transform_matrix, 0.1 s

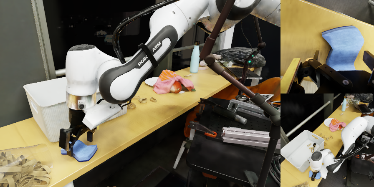R 655 439 18, 12 7 -99, -2 100 6, 89. Camera 231 794 430, 44 -82 -38, -88 -47 0
matrix: -0.993 -0.015 0.120 0.655 -0.008 0.998 0.065 0.439 -0.121 0.064 -0.991 0.018; gripper: 0.089

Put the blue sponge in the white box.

matrix: -0.993 -0.012 0.119 0.657 -0.003 0.997 0.074 0.441 -0.120 0.073 -0.990 0.014; gripper: 0.088
